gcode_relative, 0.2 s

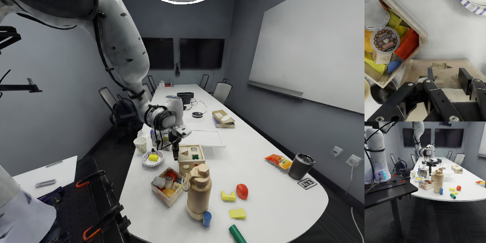R 540 -24 119, -1 -1 -100, 65 76 -1, 42. Camera 221 -412 597, 62 64 -45, 72 -70 -1

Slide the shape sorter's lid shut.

G91 G1 X-0.3 Y-0.1 Z-0.3 A0.0 B0.0 C0.0 S42.0
